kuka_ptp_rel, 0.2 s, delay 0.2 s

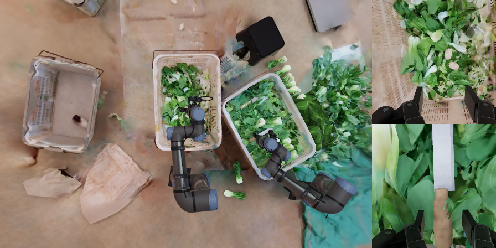R joints -27 -110 -96 -64 90 117, 390 -22 322, 0 -1 -100, -82 -57 1, 48. L joints -77 -93 -96 -77 97 12, 535 503 462, 3 12 -99, 0 -99 -12, 53. Camera 565 617 2193, -7 -6 -100, 13 -99 5

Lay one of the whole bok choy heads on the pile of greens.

R: PTP_REL {A1 3.57, A2 3.38, A3 1.24, A4 -4.92, A5 1.26, A6 -5.35}
R: GRIP(47.7)
L: GRIP(51.7)
